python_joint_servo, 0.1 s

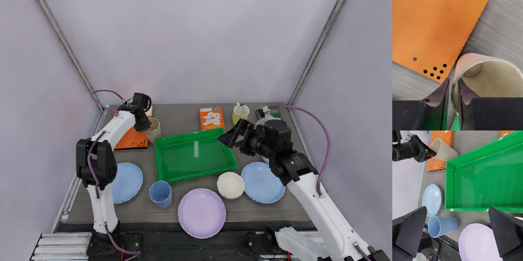R joints 17 59 62 -27 -17 40, 287 -137 299, 75 54 -39, 17 -72 -67, 87. L joints -10 119 103 -44 -20 -37, 496 252 116, 53 24 -82, 50 -86 7, 7. Camera -126 -23 882, 62 1 -78, 0 -100 -2
right.servo_j([0.303, 1.029, 1.080, -0.468, -0.290, 0.702])
right.gripper.move(0.087)
left.servo_j([-0.182, 2.082, 1.802, -0.766, -0.344, -0.637])
left.gripper.move(0.007)

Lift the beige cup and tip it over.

right.servo_j([0.300, 1.035, 1.076, -0.454, -0.297, 0.711])
left.servo_j([-0.187, 2.107, 1.946, -0.877, -0.331, -0.647])
left.gripper.move(0.000)
